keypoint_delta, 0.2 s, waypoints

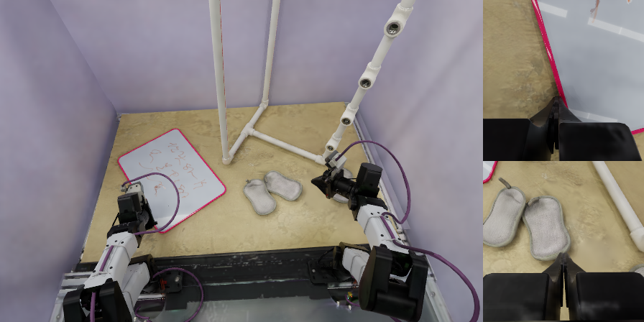R 244 793 450, -66 36 67, 72 1 70, 0. L -353 897 349, -20 78 60, 94 -3 35, 0. Camera 915, -1 83 56, 100 2 0

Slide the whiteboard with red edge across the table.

R499502499501500500501500500 L531504505486506488488507483
